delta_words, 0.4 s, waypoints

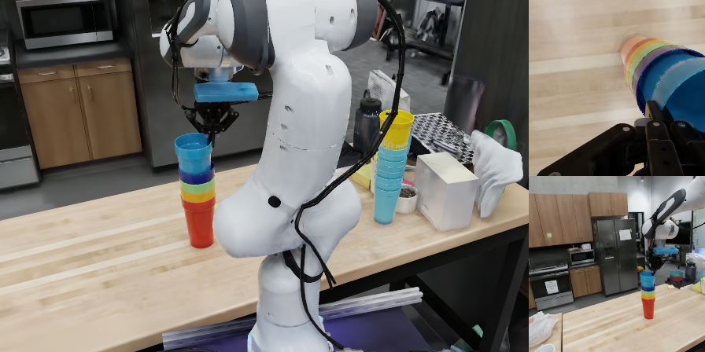R -133 574 1137, -9 100 -2, -95 -10 -30, 3. Camera 867, 0 51 86, 100 1 0

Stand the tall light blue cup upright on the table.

R left 18 up 110 away 21 tipright 1 close 3
